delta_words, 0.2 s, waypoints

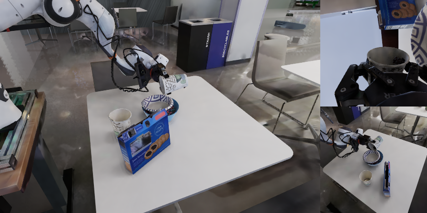R 41 382 706, 35 -3 -94, 15 99 3, 81. Camera 553, 1 57 82, 100 -1 0

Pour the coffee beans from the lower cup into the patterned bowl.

R right 1 down 8 near 1 tipaway 5 tipright 10 open 1
